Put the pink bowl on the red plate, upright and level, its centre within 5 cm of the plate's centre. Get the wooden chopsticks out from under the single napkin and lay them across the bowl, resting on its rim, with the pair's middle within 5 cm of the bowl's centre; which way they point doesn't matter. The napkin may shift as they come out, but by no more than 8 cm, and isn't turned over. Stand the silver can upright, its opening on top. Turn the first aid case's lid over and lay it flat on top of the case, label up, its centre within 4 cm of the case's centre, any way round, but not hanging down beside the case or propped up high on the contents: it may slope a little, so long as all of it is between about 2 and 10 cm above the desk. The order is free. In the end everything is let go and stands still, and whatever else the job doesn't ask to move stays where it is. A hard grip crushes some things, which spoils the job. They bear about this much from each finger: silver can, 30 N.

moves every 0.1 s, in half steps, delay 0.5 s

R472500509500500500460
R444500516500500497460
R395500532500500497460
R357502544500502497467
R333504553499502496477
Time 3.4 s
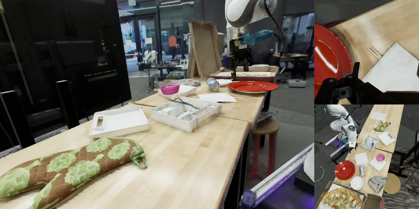C518 R596537444516598509416518450088e621426334

R325504559499504496487
R323504560496504495500
R325502562496504495500
R326502563496504495500
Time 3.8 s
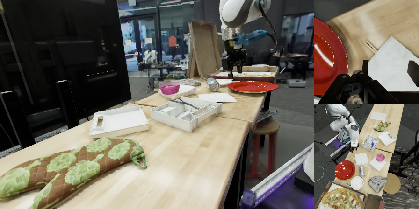C518 R588536446517598511416520449060e619426337

R326502563497504492500
R327502565497504492500
R328502567498504491500
R331506570501504492500
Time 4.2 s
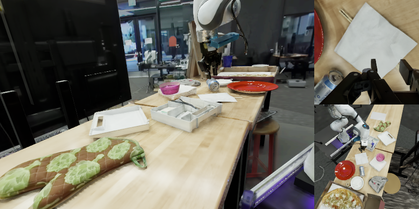C518 R563536453518598513417522449041e610426350

R334510570501502492500
R352514564501502492500
R368518558499502493500
R398518548501504494500
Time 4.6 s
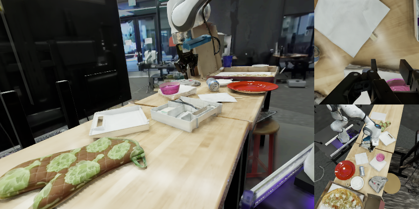C518 R537535460518597513417522449041e598431365

R423514541501504494500
R455508528501504494500
R478502517
R493498511
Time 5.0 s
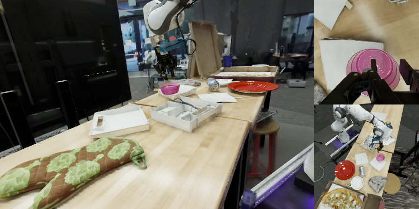C518 R513536468520597514418524449041e585441378

R499496506
R502496503
hold
hold
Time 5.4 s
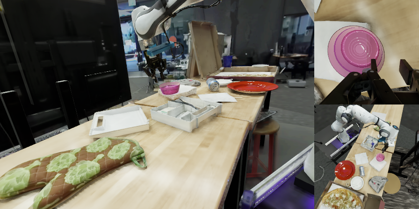C518 R501538473520597513418524449041e576450385

hold
hold
hold
hold
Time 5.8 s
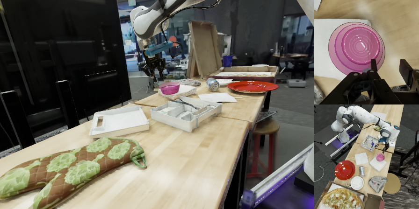C518 R501538474522597513417526450041e575452386

hold
hold
R507524499
R516552500
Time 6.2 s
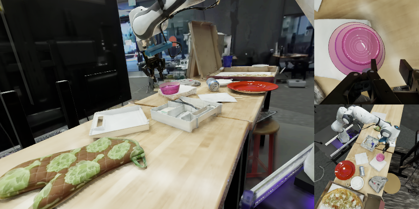C518 R501538474523596513417526450042e574453386

R520570502
R522580508
R521574511
R520564512
R515542509
R509522505
R505510503504498505460
